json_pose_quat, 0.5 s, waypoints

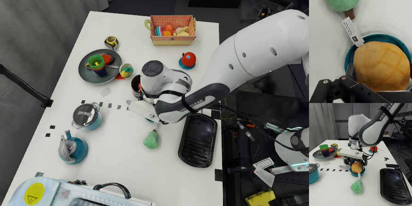R 624 -88 42, 0 0 -100, 95 -31 0, 88. Camera 563 245 832, 7 -43 -90, -99 -16 0
{"arm": {"position": [0.624, -0.088, 0.042], "rotation": [0.002, -0.810, -0.587, 0.000], "gripper": 0.088}}

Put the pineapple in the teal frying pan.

{"arm": {"position": [0.597, -0.085, 0.153], "rotation": [0.002, -0.808, -0.589, 0.000]}}
